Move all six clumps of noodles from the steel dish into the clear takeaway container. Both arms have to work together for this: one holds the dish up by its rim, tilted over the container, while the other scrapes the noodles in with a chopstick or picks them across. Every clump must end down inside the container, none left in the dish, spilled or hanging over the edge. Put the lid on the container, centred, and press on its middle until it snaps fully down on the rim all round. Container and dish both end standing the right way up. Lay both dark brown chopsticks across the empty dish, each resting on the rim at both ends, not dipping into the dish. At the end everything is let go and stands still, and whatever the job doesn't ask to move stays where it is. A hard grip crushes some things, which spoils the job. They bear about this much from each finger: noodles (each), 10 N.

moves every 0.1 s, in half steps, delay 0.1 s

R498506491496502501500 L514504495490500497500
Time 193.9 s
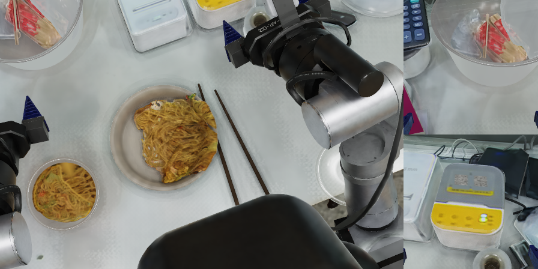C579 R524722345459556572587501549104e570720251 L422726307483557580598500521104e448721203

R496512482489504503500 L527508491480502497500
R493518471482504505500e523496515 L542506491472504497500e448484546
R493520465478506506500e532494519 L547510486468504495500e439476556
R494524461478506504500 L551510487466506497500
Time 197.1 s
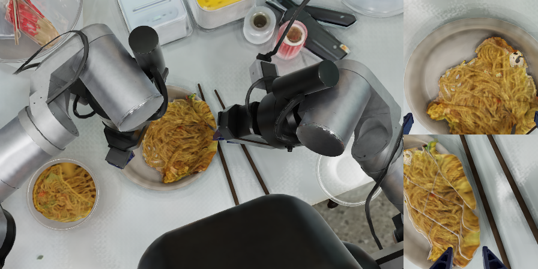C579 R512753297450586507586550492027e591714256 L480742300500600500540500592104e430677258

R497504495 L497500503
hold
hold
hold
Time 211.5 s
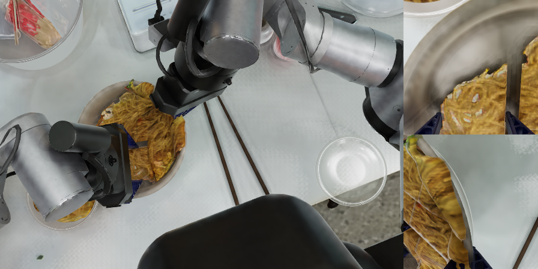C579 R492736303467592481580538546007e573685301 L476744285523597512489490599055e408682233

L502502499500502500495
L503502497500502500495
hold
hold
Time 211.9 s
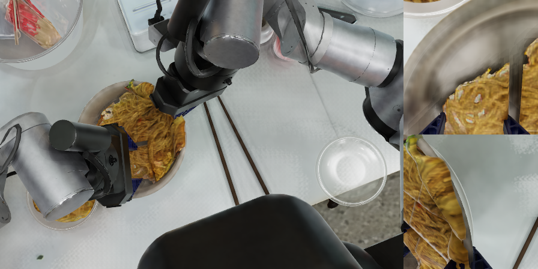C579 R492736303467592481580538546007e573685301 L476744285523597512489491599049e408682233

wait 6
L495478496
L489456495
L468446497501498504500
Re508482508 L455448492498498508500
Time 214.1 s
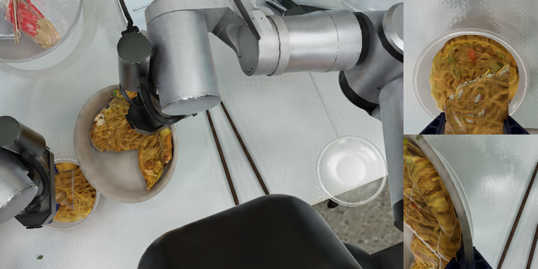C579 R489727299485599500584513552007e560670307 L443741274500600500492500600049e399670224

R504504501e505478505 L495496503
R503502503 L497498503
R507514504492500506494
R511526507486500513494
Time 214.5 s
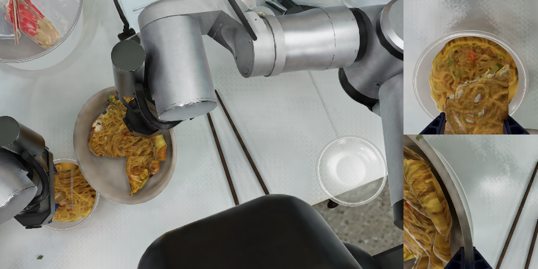C579 R489727299485599500584513553007e560668307 L443741274500600500491500600049e399668224

R512532508486504513494
R509528505486502513494e544508498
R507524504487502511494e536504497
R509520506492502506494
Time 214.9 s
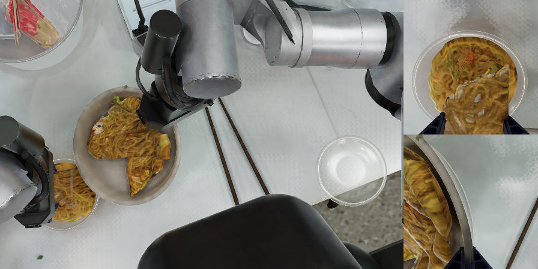C579 R491733300475596490582526551007e569672306 L443741274500600500491500600049e399668224

R506516502492500506494 Le497486503
R503512503494502507494 Le497484503
R505512505494502507494
R503510503494500507494
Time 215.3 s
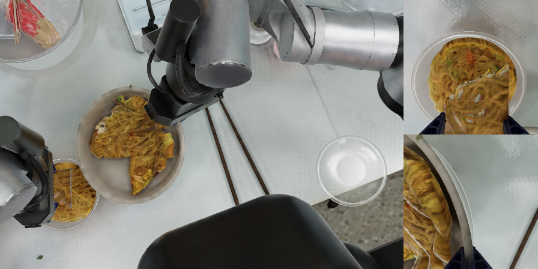C579 R492736301471595486581532549007e573674305 L443741274500600500491500600049e398666225

R503510503495502505494
R501508502495502503494
R501504502
hold
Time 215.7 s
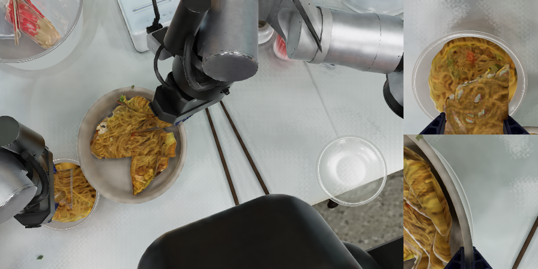C579 R492738301469593483580536548007e575676305 L443741274500600500491500600049e398666225

hold
hold
L509522496
L517544492
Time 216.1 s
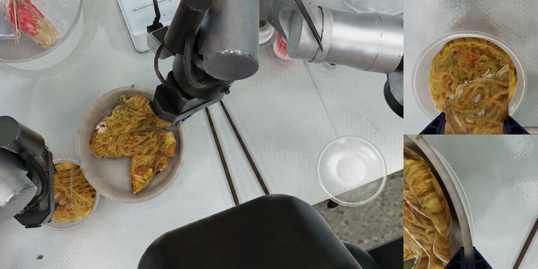C579 R492738301468593483580536548007e575676304 L443742274500600501491499600049e399667225

L517564490
L508570494
L504548495
L501546496
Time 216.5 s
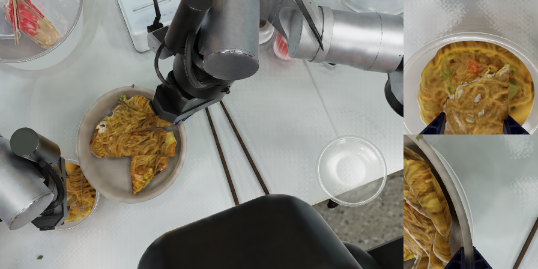C579 R492738301468593483580536548007e575675305 L445753273500600500491500600049e400673225

L501558502
L502554494
L501538496
L502520499498500499506e507520496
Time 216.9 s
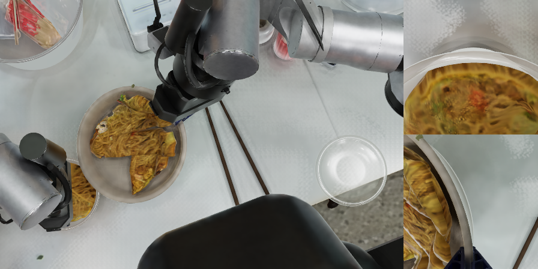C579 R492738301468593483580536548007e575675305 L445763273500600500491500600049e402677224

L502508499498500499506e505514497
hold
hold
hold
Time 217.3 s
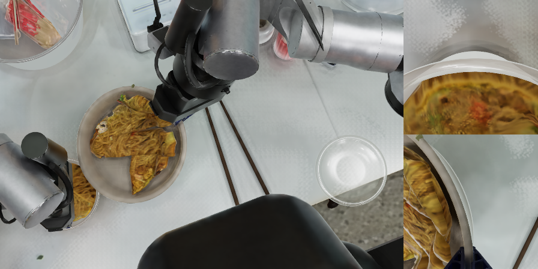C579 R492738301468593483580536548007e575675305 L445765273500600500491500600054e402679224

hold
L502478501
L502454501
L499424504502500501495
L499406502502500501495
L509402511503496497495
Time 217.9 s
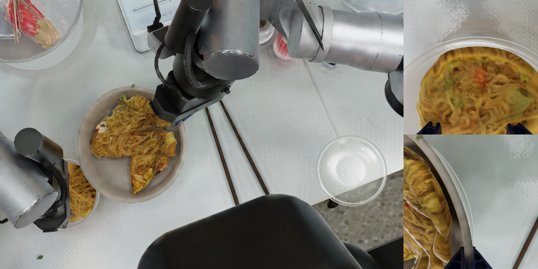C579 R492738301468593483580536548007e575675305 L445754273500600499491501600051e401675225

L520406518504490493495
L535432530508482488495
L546458537509476484495
L555474536505474481495
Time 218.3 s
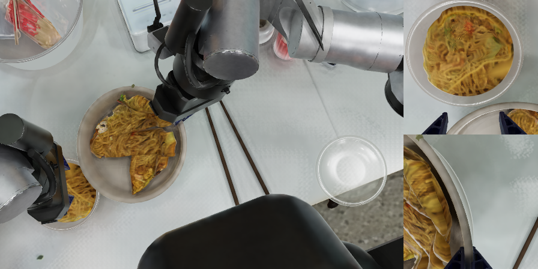C579 R492738301468593483580536548007e575675305 L451738277507600503480499598044e400668226

L549478534507474483495
L531486523505484491495
L526490518502488492495
L528488520503486490495
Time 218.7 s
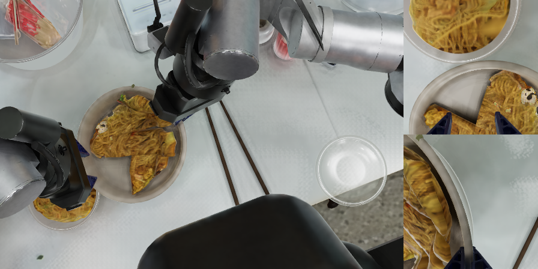C579 R492738301468593483580536548007e575675305 L459734283516598507465499594037e401670229

L526488519505488491495
L521490514504490493495
L514494508502494494495
L512496508501494496495e506514502
